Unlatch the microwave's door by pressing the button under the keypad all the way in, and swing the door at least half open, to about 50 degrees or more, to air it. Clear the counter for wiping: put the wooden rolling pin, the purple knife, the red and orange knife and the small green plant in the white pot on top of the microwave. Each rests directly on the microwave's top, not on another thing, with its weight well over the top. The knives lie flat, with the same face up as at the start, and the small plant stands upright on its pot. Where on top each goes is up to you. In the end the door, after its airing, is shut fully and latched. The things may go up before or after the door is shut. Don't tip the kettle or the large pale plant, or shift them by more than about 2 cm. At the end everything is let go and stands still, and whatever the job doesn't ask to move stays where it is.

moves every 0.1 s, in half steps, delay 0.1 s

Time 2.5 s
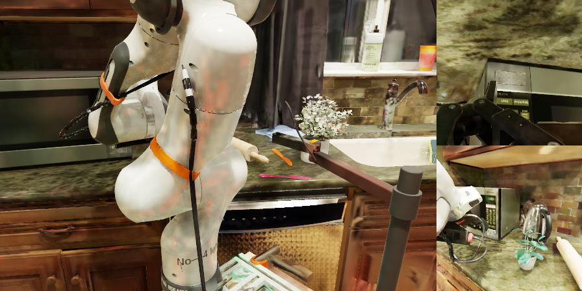C519 R422580495462570561414498449087e495483375

R497490531510496501500
R496490525509496500500
R495492519506496499500
R494492515506496499500
R495492512506496499500
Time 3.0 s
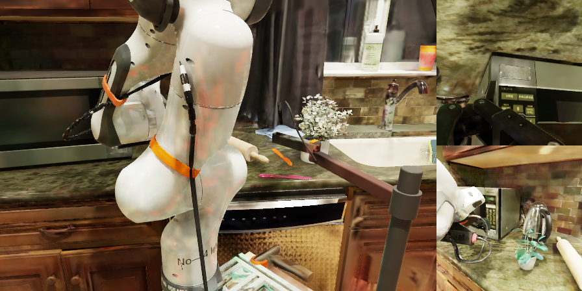C519 R422580497461568562414498449087e494483378

R497492511504496500500
R496494509503496498500
R498494508
R497496506
R498498504
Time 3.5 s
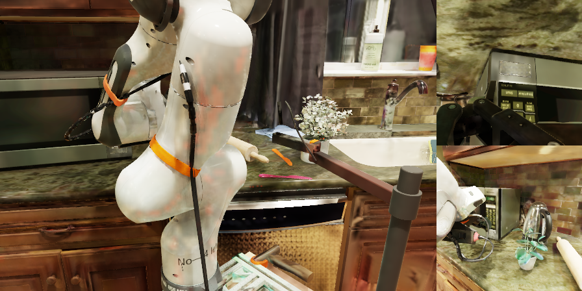C519 R422579498461567563415500447087e494483378

hold
hold
hold
hold
hold
R492522518504502502464
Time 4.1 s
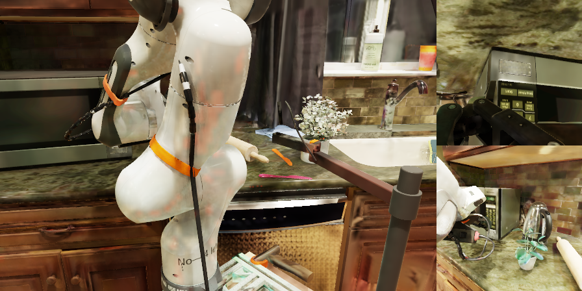C519 R421579499461567563415500447087e492482381

R484542537507504505464
R478562550510506506467
R473578561508508507460
R468584569508510507460
R467580572508512509461
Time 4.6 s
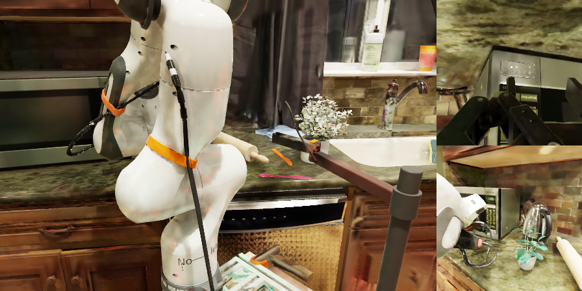C519 R419587505460561568415502448045e482483394

R462570579507512508460
R457560586505510509464
R459544578502510508474
R461530573502508508484
R466518565499508507494
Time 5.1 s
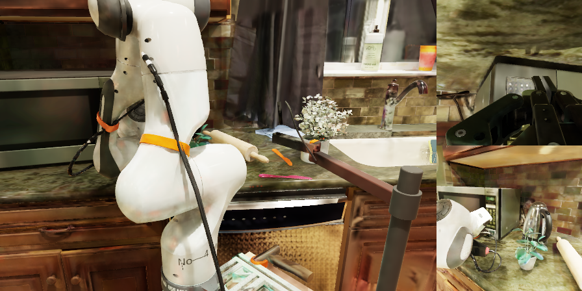C519 R413597518461558571414503450000e468488413

R474508547499508507500
R483502530498508508500
R492500514497506506500
R496500505497506506500
R498498501497506506500
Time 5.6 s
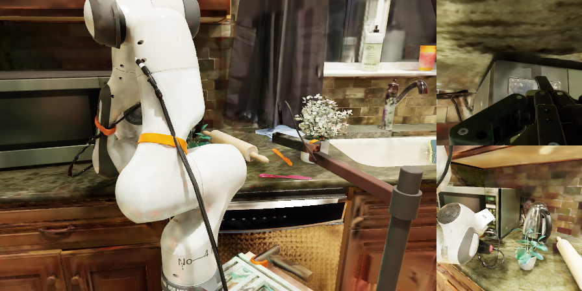C519 R410598524461557572413503450000e464491419

R497498499497506506500
R500498500497506506500
R497500511498504504500
R496500521
R493500529
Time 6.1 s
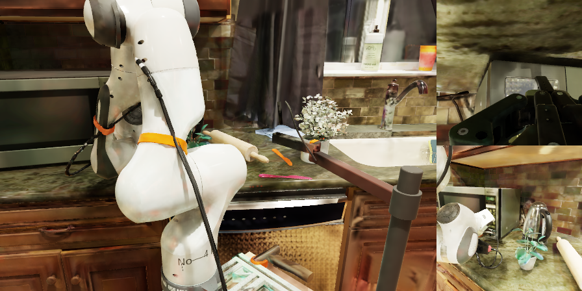C519 R409598525460556573412500452000e464492419

R490504531
R491506524
R490506527
R489504534
R488504536
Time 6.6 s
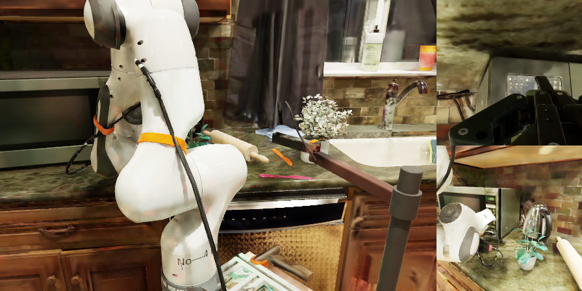C519 R409598526460556573412499452000e463492420

R486504540
R485504543
R484504541
R485504538
R488502532
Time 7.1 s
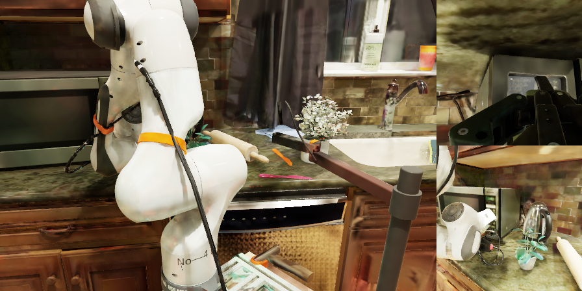C519 R408598528461556573412499453000e463493421

R489500529
R491496526
R493494525
R493494525
R493494525
R493494525
R493494525
R493494525
R493494525
R493494525
R493494525
R493494525
R505492497
R517488470
R527486446
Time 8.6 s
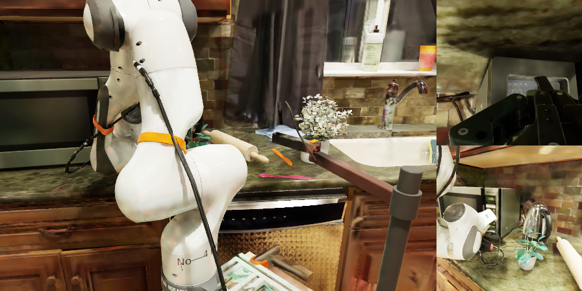C519 R407599529461557572412499453000e463493421

R532460422496498498500
R534434402493496495500
R520390410488492491500
R509360419482488485500
R500342427478488482500
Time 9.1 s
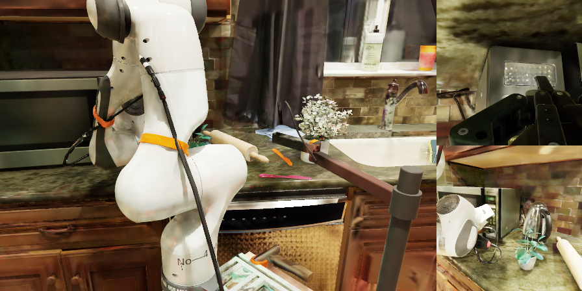C519 R409591523461559570412498452000e469488411

R496336429477488483500
R495340434477492483500
R495348443479496484500
R494356453479506484500
R493362460480516486500
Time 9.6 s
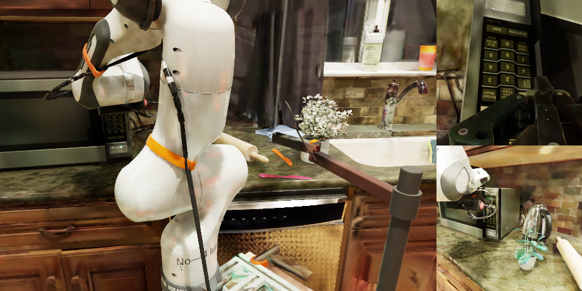C519 R405559515463571560414499449000e485482385

R491364468480528489500
R492364474481536488500
R487374501482542489500
R479382524484544488500
R473428557488534491500
